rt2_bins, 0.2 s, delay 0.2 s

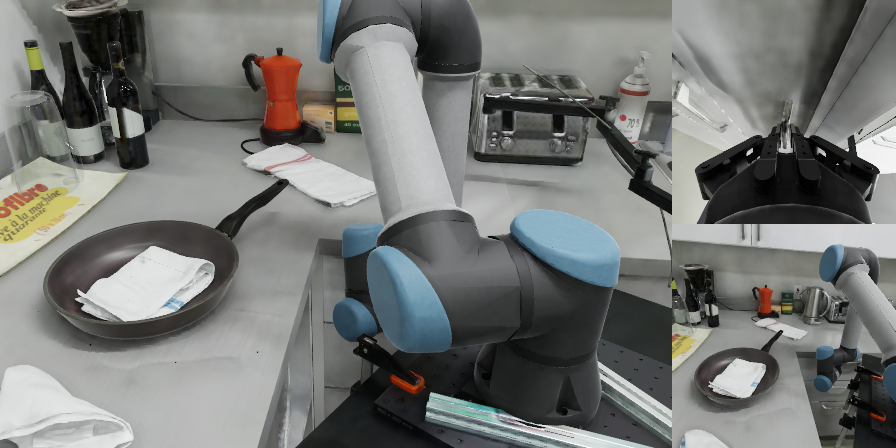R 275 -338 -78, -18 -97 -18, 12 -20 97, 13. Camera -146 604 613, 53 -69 -49, -79 -61 0

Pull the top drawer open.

0 123 136 129 142 138 128 255
